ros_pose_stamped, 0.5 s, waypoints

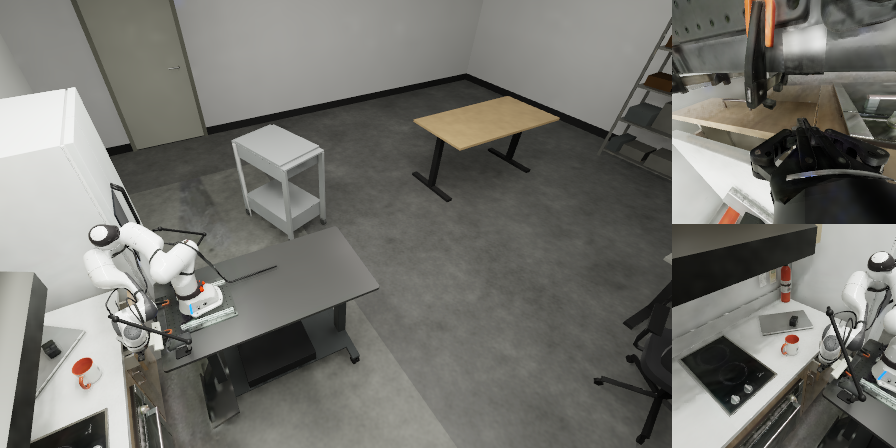R 287 138 -54, 18 -35 -92, 5 94 -35, 0. Camera -183 1389 1584, -33 -68 -65, -90 44 0
pose: {position: {x: 0.2873, y: 0.1383, z: -0.0537}, orientation: {x: 0.008, y: 0.979, z: -0.180, w: 0.092}}
gripper: {position: 0.0002}

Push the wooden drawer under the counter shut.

pose: {position: {x: 0.3409, y: 0.1388, z: -0.0706}, orientation: {x: 0.030, y: 0.950, z: -0.178, w: 0.255}}
gripper: {position: 0.0000}
